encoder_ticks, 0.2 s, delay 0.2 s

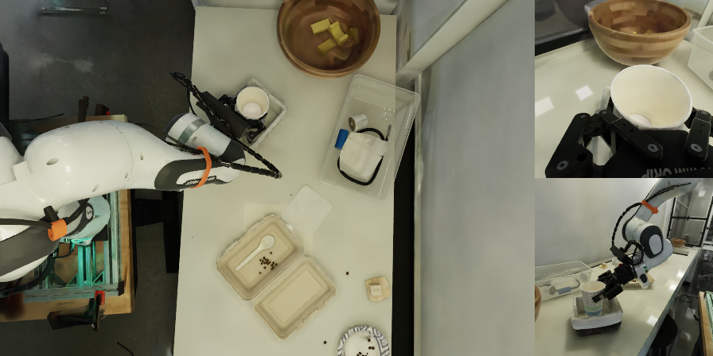R joints -3 17 25 -139 147 146 7, 509 275 136, 58 63 -52, 73 -68 0, 83. Camera 528 -14 1133, 1 8 -100, 100 -6 0
2015,2239,2329,464,3715,3713,2131,83

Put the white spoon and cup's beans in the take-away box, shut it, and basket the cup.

2020,2318,2306,491,3734,3668,2072,82
